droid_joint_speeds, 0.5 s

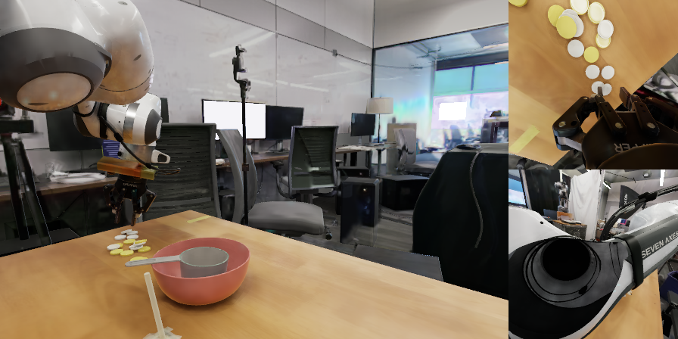R joints -2 77 62 -72 -54 114 6, 561 461 40, -17 14 -98, -75 62 22, 35. Camera 260 -366 285, 69 71 -14, 72 -69 -2

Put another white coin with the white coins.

[-0.34, -0.19, 0.11, -0.51, -0.01, 0.07, 0.23, 0.53]
